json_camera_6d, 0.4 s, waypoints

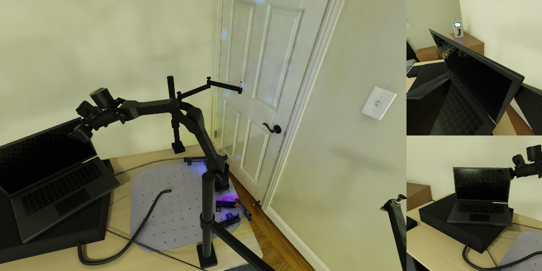R -510 -25 800, -94 33 14, -8 -58 81, 86. Camera 771, 0 -78 -63
{"arm": {"position": [-0.510, -0.025, 0.800], "rotation": [-0.342, -0.751, -0.565, -0.082, -0.575, 0.814], "gripper": 0.086}}

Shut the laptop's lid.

{"arm": {"position": [-0.493, -0.018, 0.779], "rotation": [-0.388, -0.795, -0.467, -0.074, -0.478, 0.875], "gripper": 0.086}}
